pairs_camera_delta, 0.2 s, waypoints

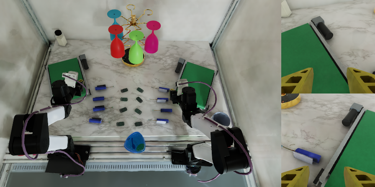R 199 -19 990, -12 -51 85, 99 -14 6, 42. L -352 -71 990, 6 -61 79, 99 16 5, 41. Camera 946, 3 -49 -87

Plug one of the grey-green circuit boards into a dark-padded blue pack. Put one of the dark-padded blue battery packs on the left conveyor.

R: position x=-53 y=+23 z=-12 rotation rx=-3.2 ry=-5.0 rz=-11.7 grip=-1 | L: position x=+25 y=-1 z=+3 rotation rx=-10.3 ry=+2.5 rz=+21.0 grip=-1
